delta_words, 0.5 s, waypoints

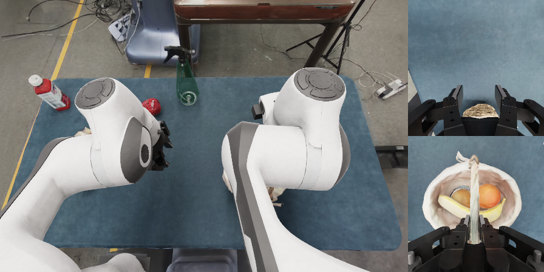R 157 596 197, 1 100 1, 98 -1 20, 12. L -128 622 211, 17 99 1, 11 -3 99, 47. Camera 852, -3 92 39, 100 3 0

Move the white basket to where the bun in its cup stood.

R right 8 down 17 near 13 ccw 2 tipleft 1 close 12 L right 0 close 1
